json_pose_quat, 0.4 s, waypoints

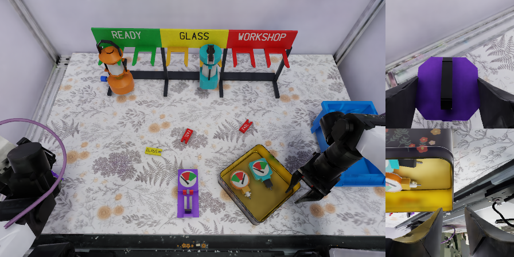R 176 -264 92, -17 20 -97, -79 -61 2, 29. L 227 453 125, 46 82 -34, 87 -49 0, 72. Camera 14 7 708, 50 0 -87, 1 -100 1
{"right": {"position": [0.176, -0.264, 0.092], "rotation": [0.050, -0.890, 0.437, 0.122], "gripper": 0.029}, "left": {"position": [0.227, 0.453, 0.125], "rotation": [0.292, -0.705, -0.412, -0.497], "gripper": 0.072}}

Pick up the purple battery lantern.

{"right": {"position": [0.182, -0.250, 0.102], "rotation": [0.106, -0.926, 0.341, 0.122], "gripper": 0.030}, "left": {"position": [0.227, 0.433, 0.165], "rotation": [0.236, -0.728, -0.381, -0.519], "gripper": 0.031}}
